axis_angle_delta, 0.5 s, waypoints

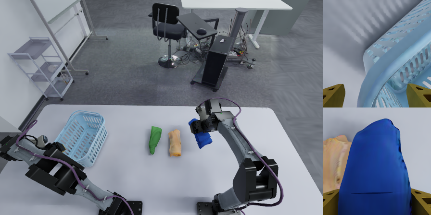R 363 -162 162, 38 17 -91, 25 -97 -8, 61. L 214 576 126, 36 -4 -93, 62 -73 27, 60. Camera -86 40 874, 64 1 -77, 2 -100 0

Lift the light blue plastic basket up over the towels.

right position: -0.2 16.4 1.5; rotation: 0.16 -0.35 -0.92 11.3; gripper: 2.0
left position: 0.4 0.4 -0.8; rotation: 0.36 0.67 0.65 0.4; gripper: 5.5
